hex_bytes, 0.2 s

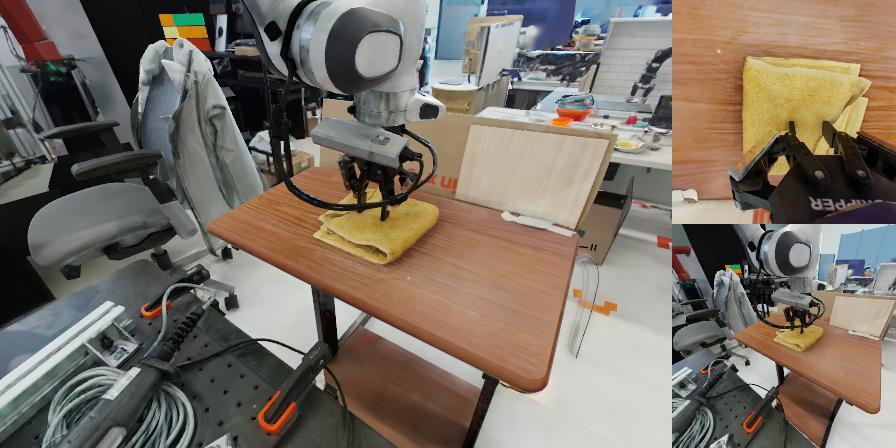R 48 303 514, -8 100 6, -82 -10 57, 44. Camera 336, -3 54 84, 100 6 0

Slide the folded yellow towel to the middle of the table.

80380C776800800800754
